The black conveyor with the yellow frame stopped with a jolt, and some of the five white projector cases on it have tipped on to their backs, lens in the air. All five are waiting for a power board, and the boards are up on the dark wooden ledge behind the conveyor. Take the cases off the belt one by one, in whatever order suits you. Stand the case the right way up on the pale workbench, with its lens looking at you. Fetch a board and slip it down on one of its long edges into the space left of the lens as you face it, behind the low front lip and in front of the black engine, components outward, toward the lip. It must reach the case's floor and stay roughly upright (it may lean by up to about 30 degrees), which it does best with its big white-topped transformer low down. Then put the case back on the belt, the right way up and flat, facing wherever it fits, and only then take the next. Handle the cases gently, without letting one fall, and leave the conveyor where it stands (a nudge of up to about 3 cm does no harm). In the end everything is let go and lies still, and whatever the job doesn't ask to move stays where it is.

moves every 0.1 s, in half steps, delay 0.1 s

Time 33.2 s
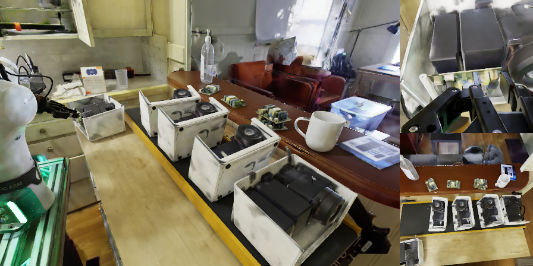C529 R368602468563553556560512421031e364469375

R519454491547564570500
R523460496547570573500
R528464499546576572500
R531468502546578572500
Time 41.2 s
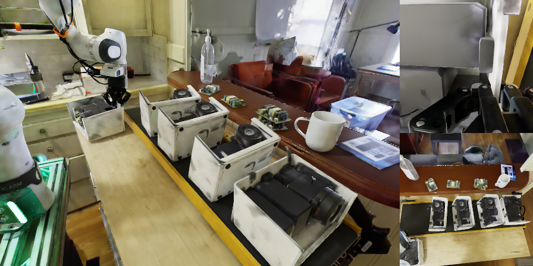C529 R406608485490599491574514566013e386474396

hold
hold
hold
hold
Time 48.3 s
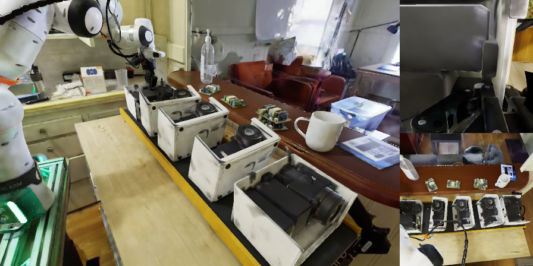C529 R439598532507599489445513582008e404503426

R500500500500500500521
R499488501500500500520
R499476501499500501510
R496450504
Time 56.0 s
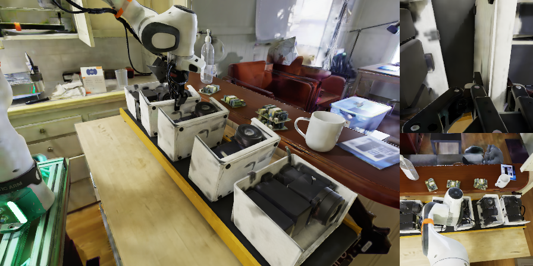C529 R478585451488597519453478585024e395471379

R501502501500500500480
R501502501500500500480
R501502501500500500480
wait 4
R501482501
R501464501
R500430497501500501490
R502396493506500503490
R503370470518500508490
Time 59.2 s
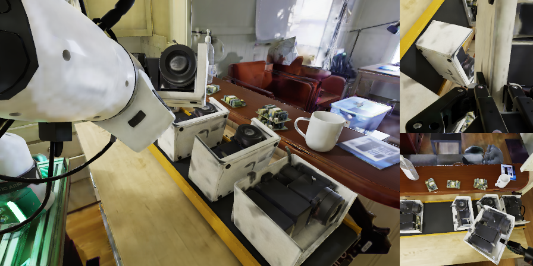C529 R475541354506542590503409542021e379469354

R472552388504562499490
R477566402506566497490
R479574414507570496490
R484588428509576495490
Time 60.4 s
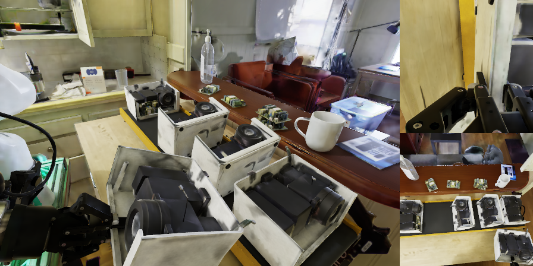C529 R470591316584541535538409516021e374469352

R514572485501512499490
R515548489
R516530488500500494490
R519510485499498493490
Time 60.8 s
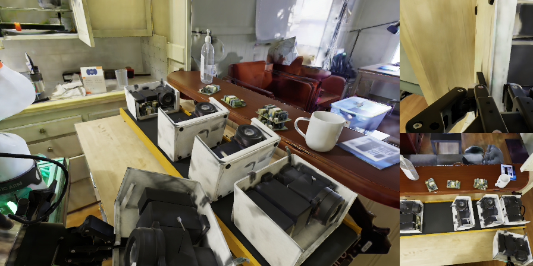C529 R469604316586543528541410512021e388471349

R519494485500498492490
R519482488500500492490
R519476491500500492490
R519472494502500490490
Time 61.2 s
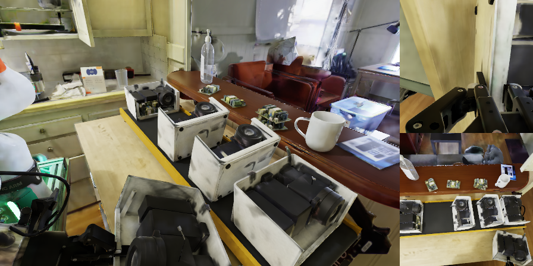C529 R469608315586544528542410513021e395472347

R519470494502500490490
R516474494502500493490
R510482496
R506488500
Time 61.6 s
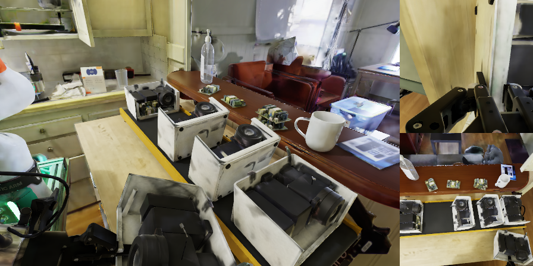C529 R471605314587541528539409513021e395472347

R503492503
R500494503
R499494501
R499496501
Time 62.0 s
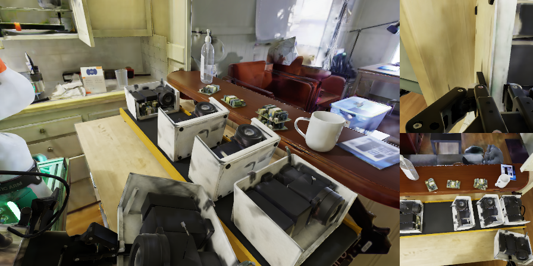C529 R472605314587541528538409513021e395472348

R499510501
R497526503
R497536503
R494548503
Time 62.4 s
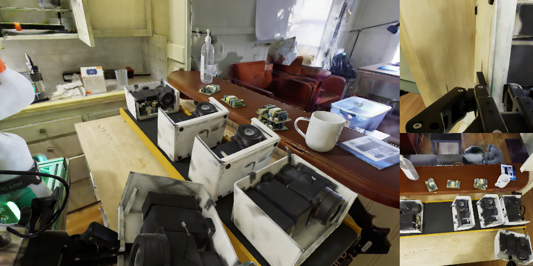C529 R472604314588539528538408511021e395473347

R494548503
R494546500
R499536499496496504517
R500526497494496505517
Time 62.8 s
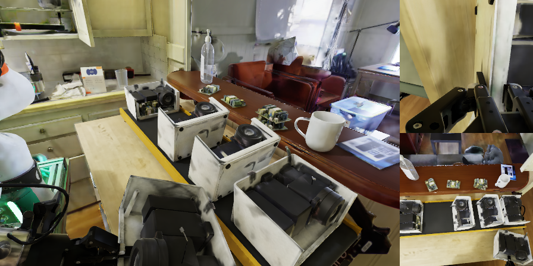C529 R471608314588539528538408509021e399474347

R492536494492496510517
R481554493491496514509
R471574491490496519500
R464592490489496523500
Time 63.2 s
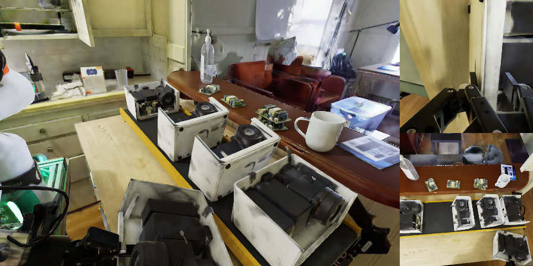C529 R471608314588539528538408510038e401475346

R461598489489496526500
R462598488489496526500
R467590490489496523500
R471580491490496522500
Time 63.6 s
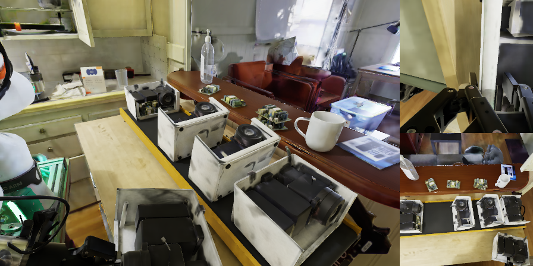C529 R468615313585546526544411512038e405477346

R476570495490496519500
R480562496492496515500
R483552496492496512500
R485548498492494512500
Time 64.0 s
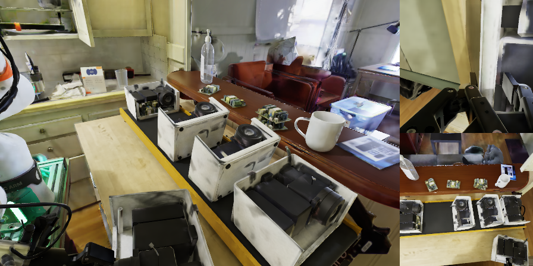C529 R467619312583549525547413513038e408478345

R485544498494494511500
R486542499494494511500
R486540499494496511500
R486538499495496510500
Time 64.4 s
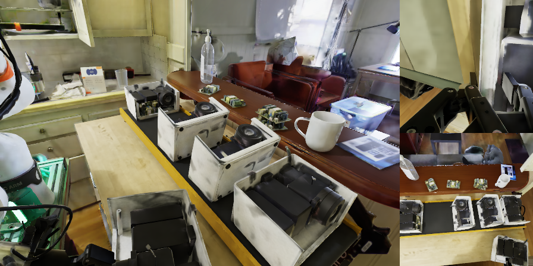C529 R466621312582551526549414514038e410479345

R490528498497498506500
R493516498
R494506497
R497498497
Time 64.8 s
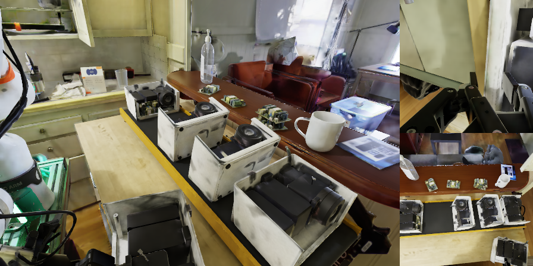C529 R465625312580554526552416517038e413481344

R499494499
R501494501
R503494503
R503494503
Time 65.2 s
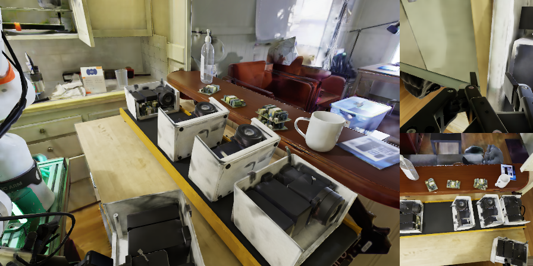C529 R464625311580554526552416516038e413481344

R503494503
R503494503
R503494503
R500496503
R500496503
R500496503
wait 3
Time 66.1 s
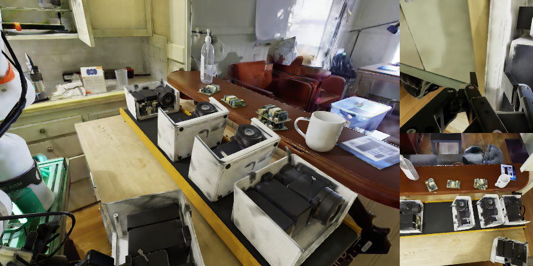C529 R465625312580554526551416516038e413481344

hold
hold
hold
hold
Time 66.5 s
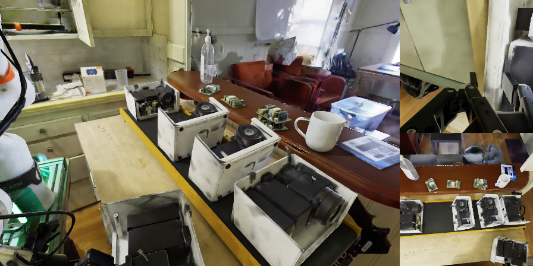C529 R465625312581553526551415516038e412481344

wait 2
R490494495
R482486492
R464466487499498501500
R447448486497496503500
R449422495490484504500
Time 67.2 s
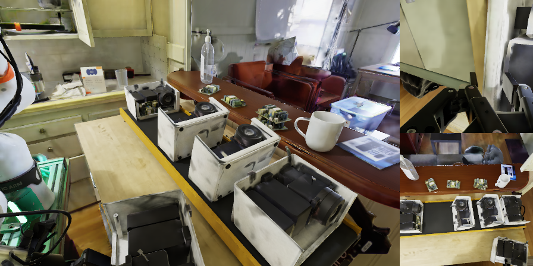C529 R463623311580554525551416517038e409479344

R459402505486476505500
R483380526478460506500
R504366540471448504500
R527360559467440500500
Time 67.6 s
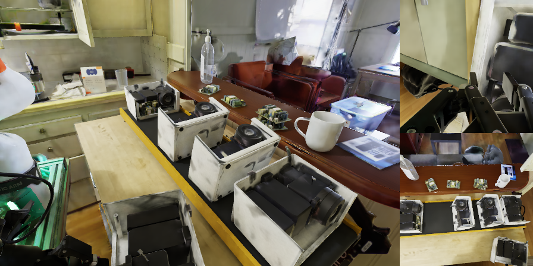C529 R456613311573560532551420532038e389472348

R542362570465440497500
R556374586463442495500
R566388597463446495500
R575402607463450495500
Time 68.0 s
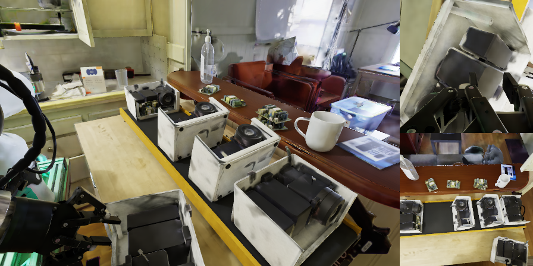C529 R463593321563565543534427560038e362469355

R582414615463452495500
R589422619465452497500
R593426621465452497500
R599426618465452497500
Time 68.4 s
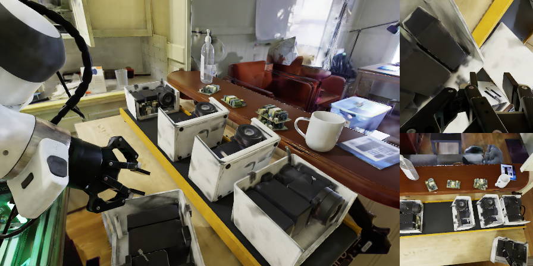C529 R475578338555570546512439578038e353471359

R603424614465452497500
R605426613468452497500
R609428612468450497500
R612438612469452498500
